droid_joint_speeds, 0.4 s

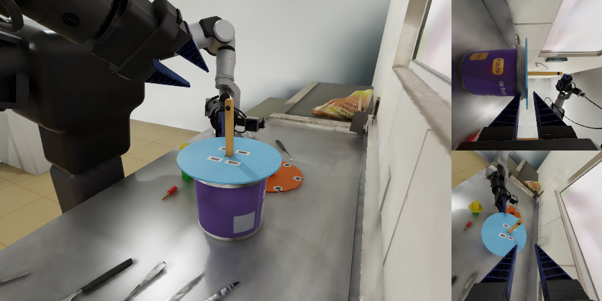R joints -105 -94 77 -99 26 -55 -8, 421 -113 361, 22 84 -50, 77 16 61, 40. L joints 89 139 47 -119 76 -59 6, 370 94 170, 53 -85 0, 0 0 100, 29. Camera 666 -477 424, -42 81 -41, 89 46 0

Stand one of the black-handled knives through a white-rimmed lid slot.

[0.00, 0.00, 0.00, 0.00, 0.00, 0.00, 0.00, 0.61, 0.01, -0.06, -0.04, 0.00, -0.08, -0.03, -0.03, 0.71]
